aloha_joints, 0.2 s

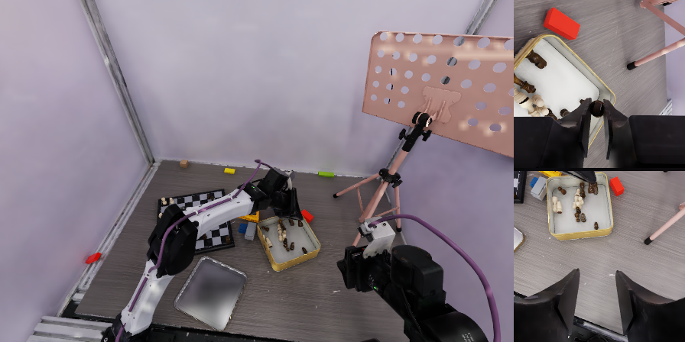R joints 18 35 59 -55 -2 -1, 183 -239 266, 80 29 -52, 34 -94 0, 45. L joints -42 129 111 -23 16 -41, 399 -141 133, 36 -68 -63, -26 -73 63, 15. Camera -89 -22 828, 71 5 -71, 9 -100 3
[-0.727, 2.255, 1.939, -0.405, 0.271, -0.722, 0.17, 0.309, 0.609, 1.028, -0.965, -0.035, -0.018, 0.52]

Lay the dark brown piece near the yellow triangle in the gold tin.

[-0.748, 2.310, 1.861, -0.313, 0.277, -0.804, 0.00, 0.309, 0.609, 1.028, -0.965, -0.035, -0.018, 0.52]
